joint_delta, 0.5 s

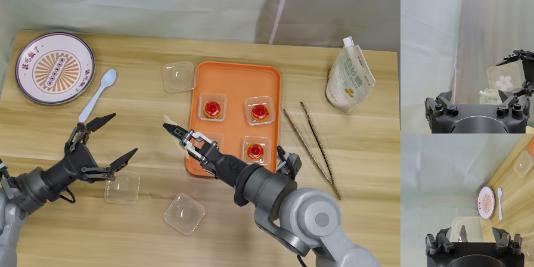R joints -59 50 6 123 128 -16 35, 443 26 267, 53 77 -37, -15 -34 -93, 78. L joints 72 -62 -30 -94 -36 -9 53, 451 127 243, 59 -79 16, -81 -57 12, 89. Camera 154 -38 1223, 30 2 -96, 5 -100 0

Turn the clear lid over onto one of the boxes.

R477443387531141558591498 L248533657658671644498501
